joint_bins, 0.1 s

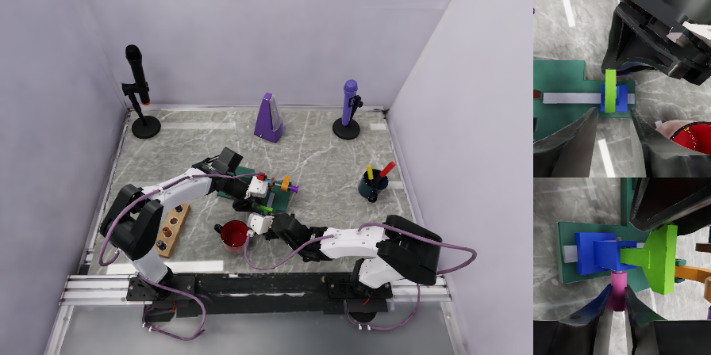R joints 64 83 27 15 21 -35, 215 -48 63, 65 48 -59, 74 -21 64, 13. L joints -35 97 62 -29 53 56, 234 8 117, -23 -81 -54, -97 26 2, 35. Camera -165 17 978, 51 -4 -86, -2 -100 3

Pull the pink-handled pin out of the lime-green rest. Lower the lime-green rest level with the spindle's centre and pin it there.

128 129 129 128 128 128 0 132 128 138 112 130 135 102
